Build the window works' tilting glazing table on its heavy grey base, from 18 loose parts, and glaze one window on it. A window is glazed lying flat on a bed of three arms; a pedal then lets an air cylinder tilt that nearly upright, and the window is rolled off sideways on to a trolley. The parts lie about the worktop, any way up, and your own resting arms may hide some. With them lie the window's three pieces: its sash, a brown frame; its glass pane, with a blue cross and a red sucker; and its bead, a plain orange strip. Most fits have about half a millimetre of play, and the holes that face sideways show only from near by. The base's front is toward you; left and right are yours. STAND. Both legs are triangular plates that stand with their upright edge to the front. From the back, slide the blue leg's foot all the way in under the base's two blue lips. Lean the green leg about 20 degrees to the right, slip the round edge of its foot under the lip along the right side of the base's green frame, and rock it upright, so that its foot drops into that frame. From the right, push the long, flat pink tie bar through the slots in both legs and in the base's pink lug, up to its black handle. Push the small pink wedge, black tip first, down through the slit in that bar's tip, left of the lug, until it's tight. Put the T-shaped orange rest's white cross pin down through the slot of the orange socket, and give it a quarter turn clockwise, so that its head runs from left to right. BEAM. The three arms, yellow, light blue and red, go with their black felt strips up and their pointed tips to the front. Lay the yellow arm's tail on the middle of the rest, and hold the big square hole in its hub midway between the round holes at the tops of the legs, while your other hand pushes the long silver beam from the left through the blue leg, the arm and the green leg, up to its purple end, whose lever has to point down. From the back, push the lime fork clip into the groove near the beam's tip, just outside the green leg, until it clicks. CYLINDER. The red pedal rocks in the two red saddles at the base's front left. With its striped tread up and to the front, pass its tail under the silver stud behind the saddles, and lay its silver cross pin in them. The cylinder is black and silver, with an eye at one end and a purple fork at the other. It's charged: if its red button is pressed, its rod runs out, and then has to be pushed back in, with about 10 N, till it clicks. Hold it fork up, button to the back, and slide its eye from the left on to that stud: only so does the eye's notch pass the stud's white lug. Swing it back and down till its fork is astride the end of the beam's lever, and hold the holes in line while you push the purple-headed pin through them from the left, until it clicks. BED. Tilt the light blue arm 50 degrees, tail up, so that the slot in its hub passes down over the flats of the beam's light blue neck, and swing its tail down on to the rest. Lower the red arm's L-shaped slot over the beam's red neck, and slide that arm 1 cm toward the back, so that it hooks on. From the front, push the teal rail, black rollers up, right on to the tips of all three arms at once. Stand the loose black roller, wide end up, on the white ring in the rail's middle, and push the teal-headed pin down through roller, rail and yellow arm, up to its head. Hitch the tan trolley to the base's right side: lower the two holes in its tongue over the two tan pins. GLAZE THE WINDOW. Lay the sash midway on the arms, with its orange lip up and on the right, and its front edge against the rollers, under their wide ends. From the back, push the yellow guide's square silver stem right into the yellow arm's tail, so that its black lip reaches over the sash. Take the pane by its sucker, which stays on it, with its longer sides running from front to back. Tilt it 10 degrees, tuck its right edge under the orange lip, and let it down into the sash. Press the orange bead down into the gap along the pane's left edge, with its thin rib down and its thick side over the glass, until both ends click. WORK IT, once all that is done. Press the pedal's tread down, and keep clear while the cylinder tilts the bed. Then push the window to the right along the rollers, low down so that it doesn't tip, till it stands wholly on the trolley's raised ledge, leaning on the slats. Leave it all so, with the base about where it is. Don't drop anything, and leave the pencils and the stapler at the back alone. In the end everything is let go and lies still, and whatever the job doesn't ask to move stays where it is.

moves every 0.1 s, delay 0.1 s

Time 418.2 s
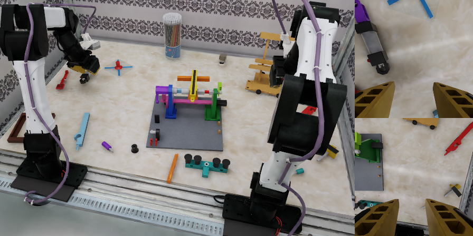C543 R566629420502594535600500493035 L408667491523596514590484459051

R502492487506497500500 L455516496486481510500
R502494491506498500500 L462515497488484508500
R501493492506498500500 L460516495488484508500
R500494493506498500500 L461515493487484508500
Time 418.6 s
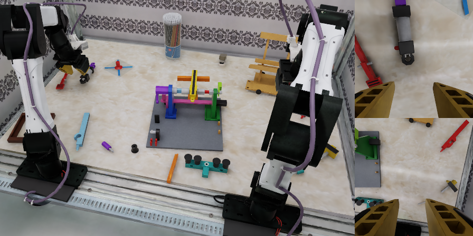C543 R568627414503593538600499493035 L396669491515598511596488476051

R499495495505498500500 L469513495489487507500
R499495495505498500500 L470514494489488507500
R499495497505498500500 L472514491489489506500
R499495498505499501500 L476513493490490505500
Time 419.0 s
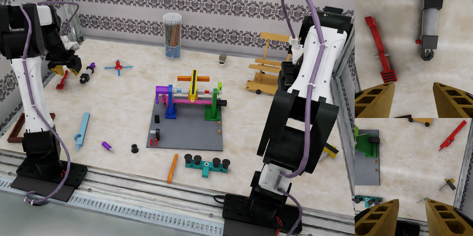C543 R569627411504592538600498494035 L389669492511599508599490486051

R498496500505499501500 L476513492490491505500
R497496502504499501500 L479513492491491505500
R497496503504499501500 L481512492491492504500
R498496504504499501500 L482513492491493504500
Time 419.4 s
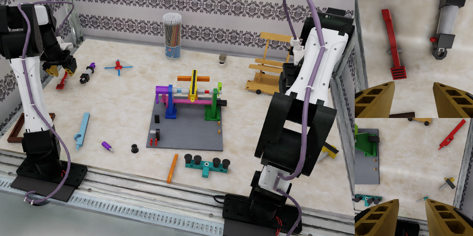C543 R569627410504592539600499493035 L384670491508599506599492493051

R498496504505499501500 L482513493491493504500
R499496504504499500500 L483513493491494504500
R500496504504499500500 L483512493491493504500
R501497504503499499500 L483512492491493504500
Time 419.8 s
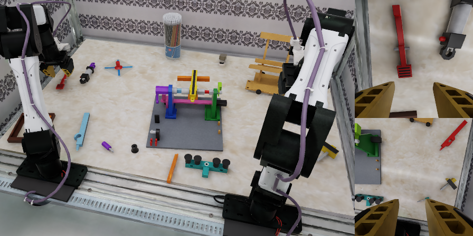C543 R568626410502591540600500494035 L381670491507600504600493496051

R502498504 L486512492492494504500
R502498504 L488512492492495503500
R502499504 L491512493493496503500
R502499503 L491512493493497503500
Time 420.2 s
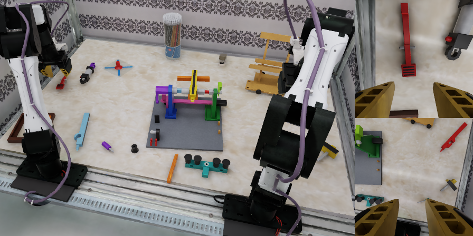C543 R568626411502591542600500495035 L380670491506600504600494498051

R501500502 L491512493493497503500
L491512493493497503500
L493511494494497502500
L495506496496498501500
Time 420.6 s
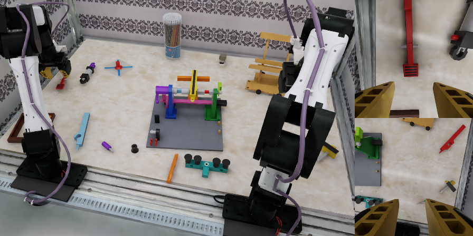C543 R569626411503591542600499495035 L378673489504600499600496500051

L497501498
hold
hold
hold
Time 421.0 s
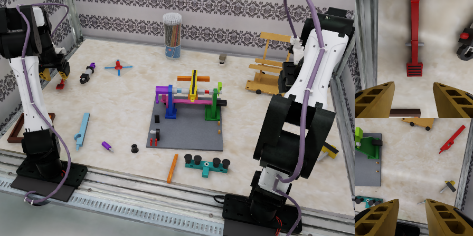C543 R569626411503590542600499495035 L377673489503600498600497502051

hold
L502505500500500501500
L502510499
L502514500500500502500
L503519500501500503500
L503520501
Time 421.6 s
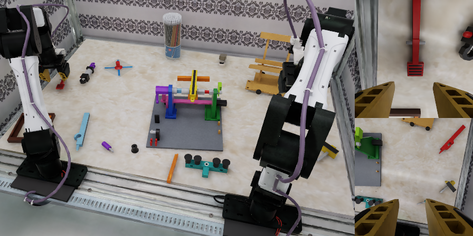C543 R569626411503590542600499495035 L377675488502600497600498503051

L502519502
L502516504
L503515505
L504516503
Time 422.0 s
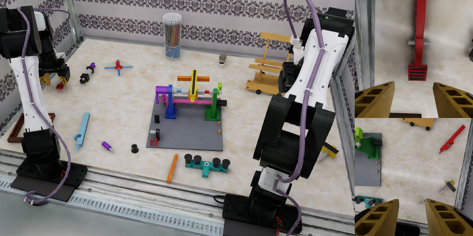C543 R569626411503590542600499495035 L377678487501600497600499504051

L504516503
L504516502501501500500
L504516502
L504514502
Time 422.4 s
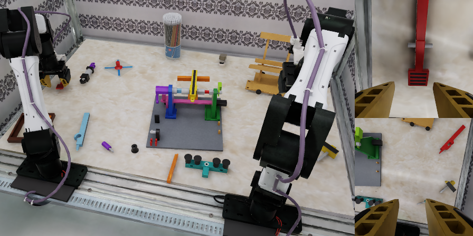C543 R569626411503590542600499495035 L377680488501600497600499504051

L504511502
L504509502
L504508502
L504508502
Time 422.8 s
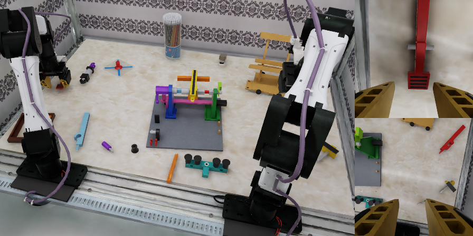C543 R569626411503590542600499495035 L376681488501600497600499504051

L504508501
L504507501
L504504502
L503502503
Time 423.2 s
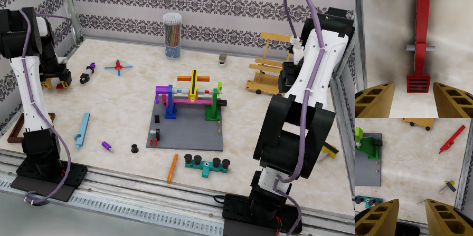C543 R569626411503590542600499495035 L377683488501600497600499503051

L502501502
hold
hold
hold
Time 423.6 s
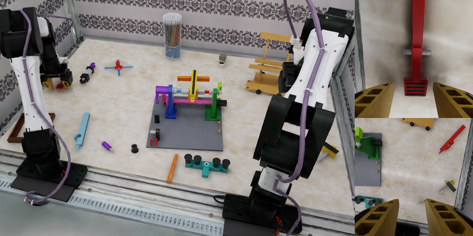C543 R569626411503590542600499495035 L377683488501600498600499503051

L501500498499500500460
L500500499499500500460
L500500499499500500468
L500500499499500500473
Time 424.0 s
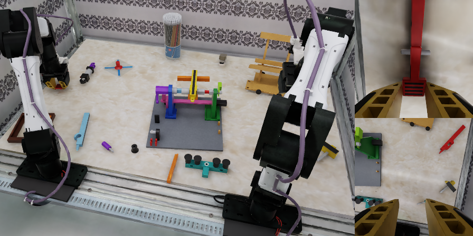C543 R569626411503590542600499495035 L377683488501600498600499503028

L500500499499500500473
L500500499499500500473
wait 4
L500489499
L500479499
L504468495
